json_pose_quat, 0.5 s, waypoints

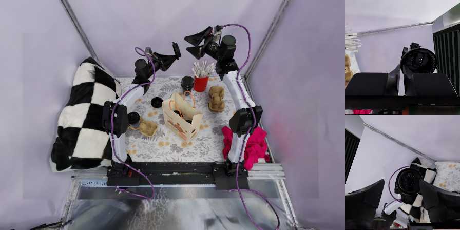R 508 -61 483, 63 76 15, 41 -16 -90, 84. L 511 14 400, 63 -74 24, -20 15 97, 7. Camera -184 4 957, 51 2 -86, 1 -100 -2
{"right": {"position": [0.508, -0.061, 0.483], "rotation": [0.644, -0.646, 0.085, -0.400], "gripper": 0.084}, "left": {"position": [0.511, 0.014, 0.400], "rotation": [0.733, 0.583, 0.196, 0.290], "gripper": 0.007}}

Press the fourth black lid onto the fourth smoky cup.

{"right": {"position": [0.512, -0.054, 0.468], "rotation": [0.648, -0.654, 0.091, -0.380], "gripper": 0.085}, "left": {"position": [0.507, 0.009, 0.411], "rotation": [0.756, 0.565, 0.196, 0.267], "gripper": 0.000}}
